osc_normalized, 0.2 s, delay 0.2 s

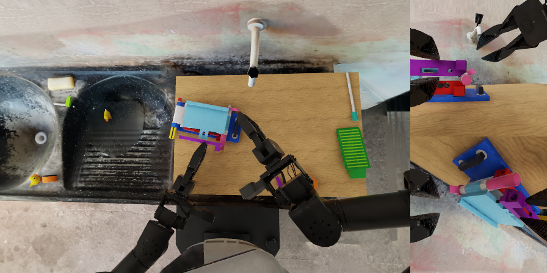R 430 -52 149, 80 48 -35, 9 49 87, 23. L 345 69 102, 90 -44 1, 1 0 -100, 28. Camera 281 -5 890, 12 9 -99, 1 -100 -9

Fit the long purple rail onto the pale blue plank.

[0.000, 0.000, 0.000, 0.000, 0.000, 0.000, 0.49, 0.010, 0.000, 0.005, 0.000, 0.000, 0.000, 1.00]
